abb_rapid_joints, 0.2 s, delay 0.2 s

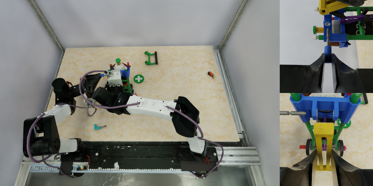R joints 71 113 95 -28 61 40, 299 96 196, 92 2 -38, 2 -100 1, 24. L joints 7 77 29 49 75 90, 342 193 234, 38 -92 0, 0 0 -100, 14. Camera -158 -46 946, 49 4 -87, 1 -100 -4
T_ROB_R: MoveAbsJ [70.8,113.1,95.4,-28.3,60.5,40.4], vmax, fine, tool0;
T_ROB_R: g_MoveTo 23.9;
T_ROB_L: MoveAbsJ [7.4,76.6,28.6,48.6,74.9,90.3], vmax, fine, tool0;
T_ROB_L: g_MoveTo 13.6;

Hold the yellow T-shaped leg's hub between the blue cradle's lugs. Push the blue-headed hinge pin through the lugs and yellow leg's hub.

T_ROB_R: MoveAbsJ [70.8,112.5,95.2,-27.7,60.6,40.3], vmax, fine, tool0;
T_ROB_R: g_MoveTo 10.6;
T_ROB_L: g_MoveTo 0.4;
